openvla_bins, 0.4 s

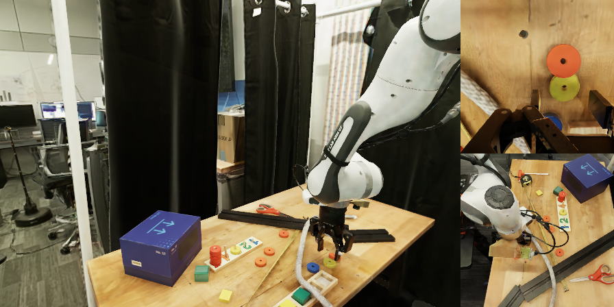R 306 307 789, 3 97 24, 58 18 -80, 52. Camera 537, -2 -97 -24

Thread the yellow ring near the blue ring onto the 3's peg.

128 128 128 128 128 128 160
